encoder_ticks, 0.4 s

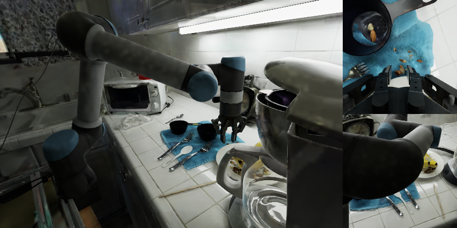R joints -222 -69 93 -113 -90 -102, 545 -307 43, 0 0 -100, 87 -50 0, 30. Camera 68 -681 402, 48 79 -39, 83 -55 -8
-476,1262,3101,758,1024,887,30

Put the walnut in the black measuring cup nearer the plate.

-480,1273,3115,735,1024,884,30
